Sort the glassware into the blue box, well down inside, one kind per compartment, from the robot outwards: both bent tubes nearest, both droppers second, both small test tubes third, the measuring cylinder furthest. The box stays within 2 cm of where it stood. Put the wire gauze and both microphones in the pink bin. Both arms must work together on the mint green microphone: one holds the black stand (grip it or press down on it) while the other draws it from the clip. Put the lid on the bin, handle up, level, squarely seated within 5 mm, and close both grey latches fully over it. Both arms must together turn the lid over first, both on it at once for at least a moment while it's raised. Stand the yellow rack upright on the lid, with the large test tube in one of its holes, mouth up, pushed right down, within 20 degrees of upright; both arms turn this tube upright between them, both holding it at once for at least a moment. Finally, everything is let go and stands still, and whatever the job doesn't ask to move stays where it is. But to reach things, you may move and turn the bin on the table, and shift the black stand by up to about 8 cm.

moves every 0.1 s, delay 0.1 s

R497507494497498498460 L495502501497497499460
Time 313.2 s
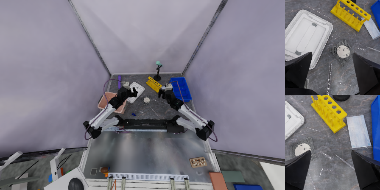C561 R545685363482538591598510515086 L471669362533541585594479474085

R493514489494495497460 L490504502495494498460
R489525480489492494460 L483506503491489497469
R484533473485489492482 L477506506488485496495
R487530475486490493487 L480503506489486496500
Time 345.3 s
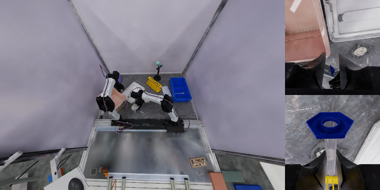C561 R488718342490598483415501553019 L433691374495599512572495570027

R524478520505507506490 L537497494512503495500
R525477523506507507490 L537496495512502494500
R524478524506507506490 L537497495512501494500
R530480524505507505490 L542500491512502493500
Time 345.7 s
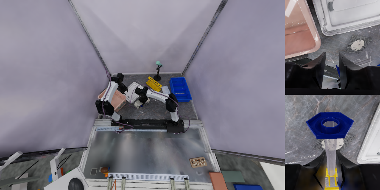C561 R497712348486598486421497561019 L445690370500598520575487565027

R524482520505505505490 L536499493511502494500
R528483522505506505490 L535500495513502494500
R529485521505505505490 L536503496513501494500
R533485524506506505490 L541507493514502494500
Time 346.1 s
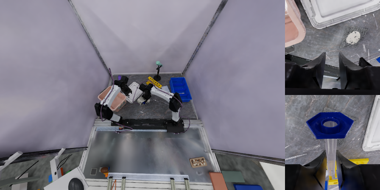C561 R506708355482598490427493568019 L457691365506596527578479559027

R525487519505504505490 L534504496512502495500
R526488521506504505490 L528511501513501494500
R526491522505504505490 L524520504514500494500
R530493524505505505490 L526530502515501494500
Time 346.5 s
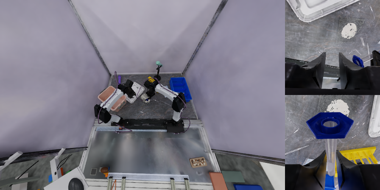C561 R516705362479598494434491575019 L468694361511594533580472553027

R524493521505504506490 L525522503514502494500
R525493523506504506490 L526519507515502492500
R525494523507503506490 L527519510517501491500
R528494526507504507490 L528527507517502492500
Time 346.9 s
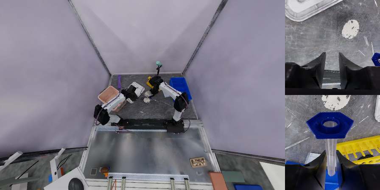C561 R526704368477597497441489580019 L474704357515591539582467547027

R522495523507503506490 L525520506515502493500
R523495525507504506490 L524515509515501492500
R523495525507503506490 L524514511515500491500
R527495527507504506490 L524520508515501492500
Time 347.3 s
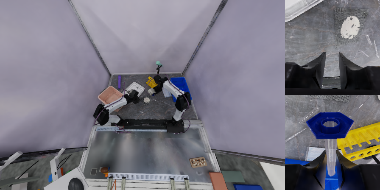C561 R535704375474597501449485585019 L480713355520587545583461540027

R523495523507503505490 L520516506512501493500
R524496524507504505490 L518514508511501494500
R523496526507504505490 L516512510510500494500
R527496529507505505490 L514515508510500494500
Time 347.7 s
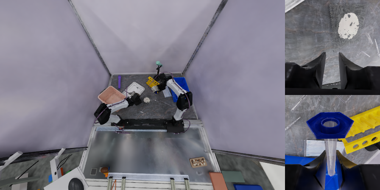C561 R545704382471596506457482588019 L485719354524583551583455533027

R522497526507503504490 L511513505508500495500
R523497530507504504490 L508509506507499495500
R522497533508503505490 L506505508506498495500
R526496538508505505490 L504506508505498496500
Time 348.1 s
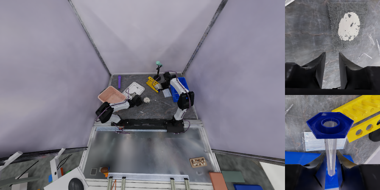C561 R555704387470595510465480591019 L488723354527580553582452531027

R521495534508504505490 L502507505504498497500
R523493534509504504490 L501505504503498498500
R523494534509503504490 L501502504504498498500
R527493538509504505490 L501501504503498498500
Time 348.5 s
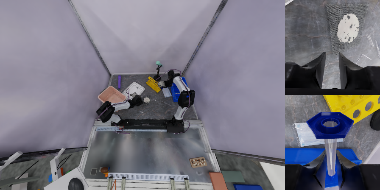C561 R564704394468594514474477594019 L488725355527580554582451531027

R522494534508503504490 L500501503503499498500
R525495534508504504490 L500502503503499498500
R524494534508504504490 L500501502503499499500
R527493538509505504490 L500500502
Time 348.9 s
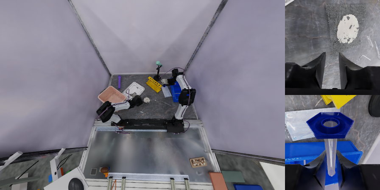C561 R573704401466592519482474595019 L488725355528579555581450530027

R522494532508504503490 L501499502
R526495530507505503490
R526495531507505503490
R530493537508506504490
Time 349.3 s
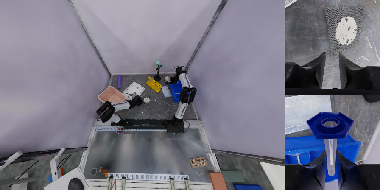C561 R583704409466591525491470595019 L488725356528577557580449530027

R522495529506504504490
R526497526505506504490
R527497526505506504490
R531495531505508504490
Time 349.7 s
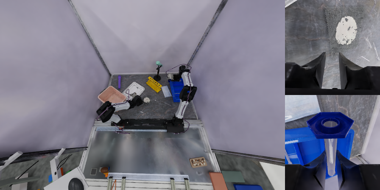C561 R592704417466589531498466594019 L489725356528577557580449530027

R522496525505506504490
R524502523504507504490
R525506522503507505490
R519502522504506504490
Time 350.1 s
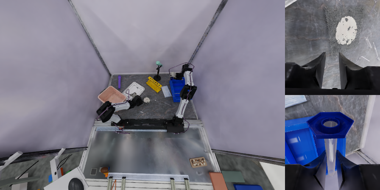C561 R601705424466587536506464593019 L489725356528577557581449530027

R511512516503503509490
R504521505501501514490
R503523505502500518490
R504530505502500519490
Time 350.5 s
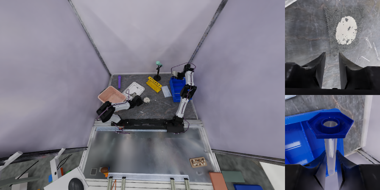C561 R605708427462584538512464592019 L489725356528577557581449530027

R506535507502500517490
R505535508502499515490
R500529510502497507490
R497524511501496500490
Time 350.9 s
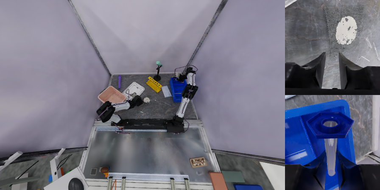C561 R609718426451579537520469593019 L488725356528577557581449530027

R494519511500495490490
R493514513501495484490
R494508513502495484490
R497507512501496483490
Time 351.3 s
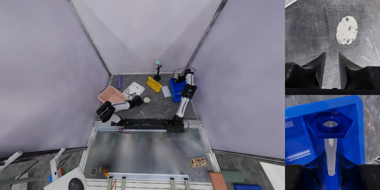C561 R608724427453582532517472595019 L488725356528577557581449530027

R500509509500497484490
R501510508499497483490
R501511508499497483490
R501512508499496483490
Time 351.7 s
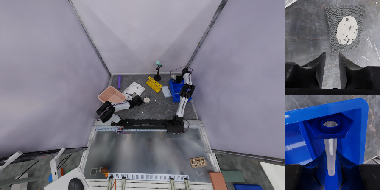C561 R607726427463588529512473596019 L488725356528577557581449530027

R501510508500497485490
R501508509500497487490
R502506509501497491490
R502505508502498493490
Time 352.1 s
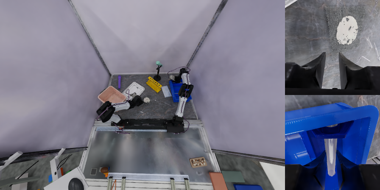C561 R607728427473593526507475597019 L488725356528577557581449530027

R503502508503498495490
R502499508503498495490
R502499508503498496490
R501499507503498497490
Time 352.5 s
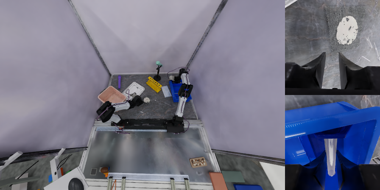C561 R608729428475594525506476597019 L488725356528577557581449530027

R500499506503498498490
R500499505
hold
hold
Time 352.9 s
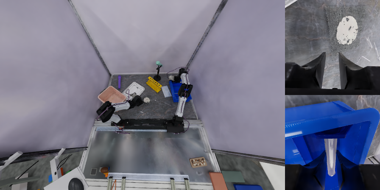C561 R608729430477593527504473596019 L488725356528577557581449530027

R499501498
R499501498
R499501498
R499502498
R499501498
R499501498
hold
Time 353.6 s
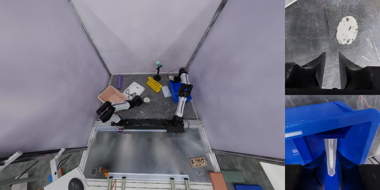C561 R608729430477593527504473596019 L488725356528577557581449530027

hold
hold
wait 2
L500501499498502496500
L501501499496504493500
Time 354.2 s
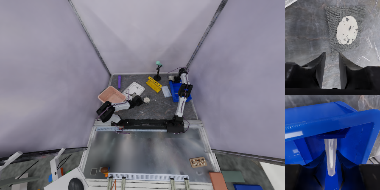C561 R608730429477594527504474596019 L488725356528577557581449530027

L502502498494506489500
L504499501495507486500
L509502503497507487500
L514506504498507488500
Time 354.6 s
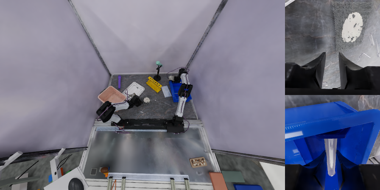C561 R608730429477594527504474596019 L487728354534580550578446532027

L518509506500506491500
L518509509502504493500
L518503512504503494500
R500500500 L500500500500500500500
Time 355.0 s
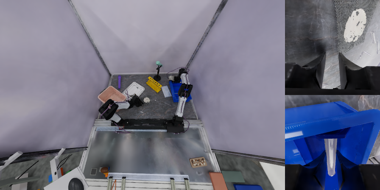C561 R608730429477594527504474596019 L489732354540580546576443532026

L500500500
L489499493498500503500
L490499494
L491499495
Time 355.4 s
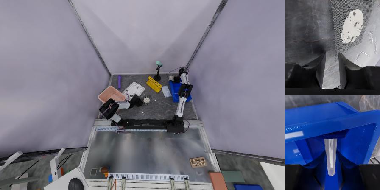C561 R608730429477594526504474596019 L490732354542579546575442532026

R500498501 L494499497
L496499498
L496499499
L498499500
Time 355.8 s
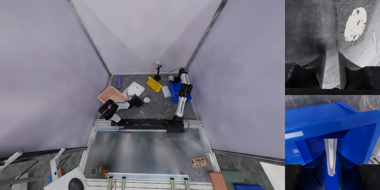C561 R608730429477594526504474596019 L489732353541580545576443532026

L499498501
L500498502
L500499502
L500499502
